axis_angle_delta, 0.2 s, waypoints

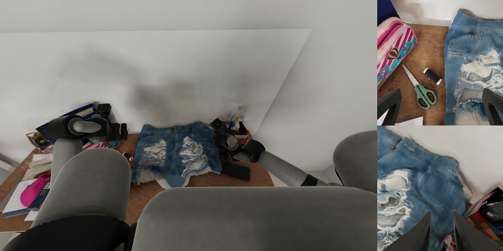R 500 -68 152, 76 39 -52, 57 -77 27, 24. L 433 375 236, 58 8 -81, 13 -99 -1, 89. Base. Camera 62 60 674, 69 0 -72, 0 -100 -1

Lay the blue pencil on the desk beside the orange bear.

right position: 1.6 -3.0 0.9; rotation: 0.48 -0.48 -0.74 6.2; gripper: 2.4
left position: 0.0 0.0 0.0; rotation: 0.93 -0.36 0.03 0.1
base: 0.0 0.0 0.0
